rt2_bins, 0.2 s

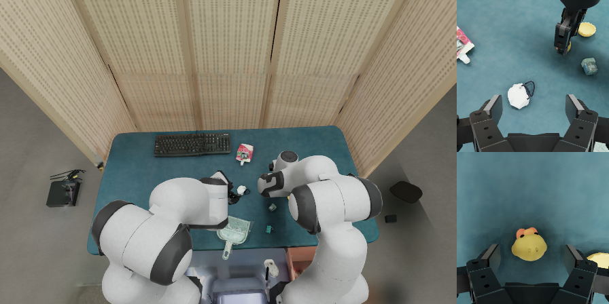R 471 -185 31, -2 -2 -100, 12 -99 2, 64. L 416 34 152, 41 -57 -71, -81 -59 0, 65. Camera -89 45 1193, 57 2 -82, 5 -100 1

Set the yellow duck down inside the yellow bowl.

0 128 128 128 128 128 128 62 128 128 128 128 128 128 61
